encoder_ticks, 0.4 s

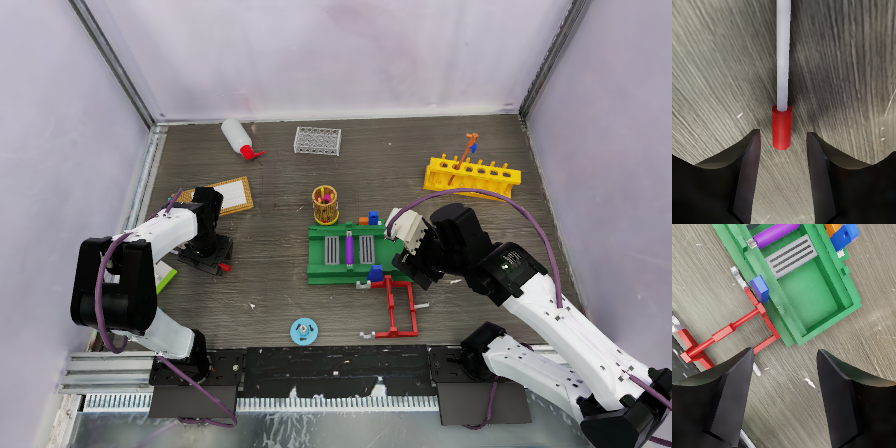R joints 35 46 47 -47 -7 -24, 180 -166 186, 47 51 -72, 84 -51 19, 54. L joints -6 90 47 -43 -14 -77, 250 286 25, 10 23 -97, 95 -31 2, 39. Camera -171 -29 950, 50 2 -87, -1 -100 -3
2451,2570,2587,1509,1965,1771,54,1982,3068,2584,1558,1890,1167,39

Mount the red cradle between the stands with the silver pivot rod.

2564,2736,2695,1355,1989,1697,54,1992,3087,2588,1559,1894,1177,40
